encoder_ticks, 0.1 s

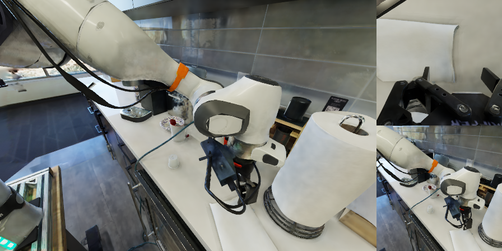R joints -15 37 -23 -88 13 124 -16, 586 -392 71, -2 -5 -100, 43 90 -5, 88. Camera 303 -507 487, 53 65 -54, 78 -62 1
1879,2467,1792,1041,2197,3459,1871,88

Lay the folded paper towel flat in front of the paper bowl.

1876,2470,1795,1045,2201,3455,1874,88
